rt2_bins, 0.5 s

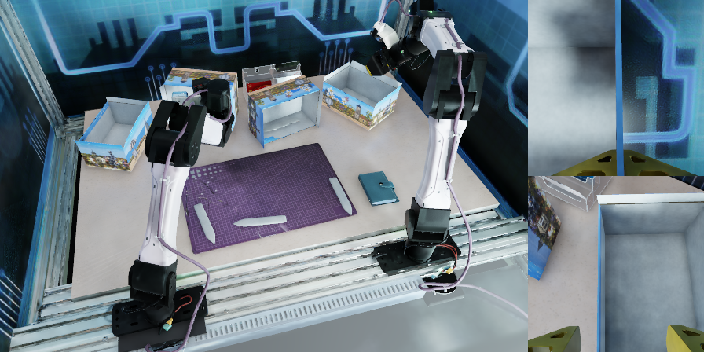R 500 -382 203, 57 34 -74, 51 -86 0, 43. L 592 127 173, 97 25 1, -1 -1 100, 2. Camera -438 176 856, 67 -16 -73, -24 -97 -1

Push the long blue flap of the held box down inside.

0 128 128 128 128 128 128 134 128 128 117 128 128 129 255
